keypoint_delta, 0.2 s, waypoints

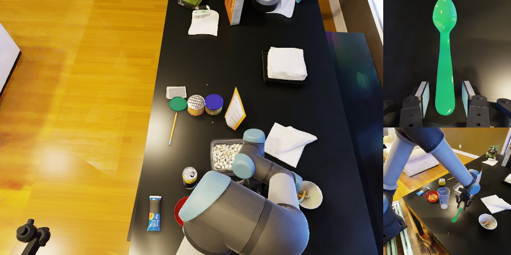R 254 1091 244, 10 83 -55, -98 0 -18, 36. Camera 1116, 0 89 46, 100 0 0

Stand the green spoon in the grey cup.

R500500500496500500505500501
